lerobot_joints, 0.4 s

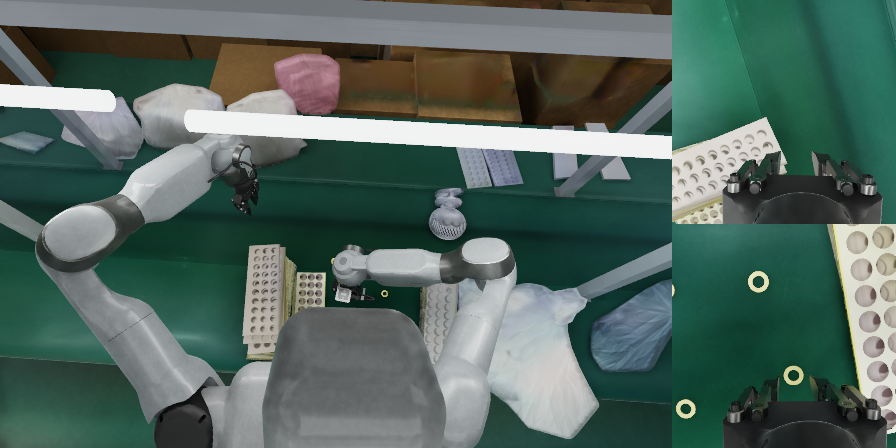R joints 15 60 -85 100 -19 -1 -64, 358 -60 23, 1 -1 -100, 17 98 -1, 37. L joints 119 56 -73 -81 145 -8 -70, 542 226 309, 0 0 -100, 94 -35 0, 37. Camera 28 -21 1280, 43 0 -90, 1 -100 1
{"right_j1.pos": 14.8, "right_j2.pos": 60.1, "right_j3.pos": -85.1, "right_j4.pos": 100.4, "right_j5.pos": -19.4, "right_j6.pos": -0.6, "right_j7.pos": -63.6, "right_grip.pos": 41, "left_j1.pos": 118.5, "left_j2.pos": 56.1, "left_j3.pos": -73.1, "left_j4.pos": -80.5, "left_j5.pos": 145.2, "left_j6.pos": -8.1, "left_j7.pos": -70.4, "left_grip.pos": 41}

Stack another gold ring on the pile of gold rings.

{"right_j1.pos": 14.3, "right_j2.pos": 60.2, "right_j3.pos": -85.2, "right_j4.pos": 100.2, "right_j5.pos": -19.8, "right_j6.pos": -0.7, "right_j7.pos": -63.4, "right_grip.pos": 36, "left_j1.pos": 118.5, "left_j2.pos": 56.1, "left_j3.pos": -73.1, "left_j4.pos": -80.5, "left_j5.pos": 145.2, "left_j6.pos": -8.1, "left_j7.pos": -70.4, "left_grip.pos": 42}
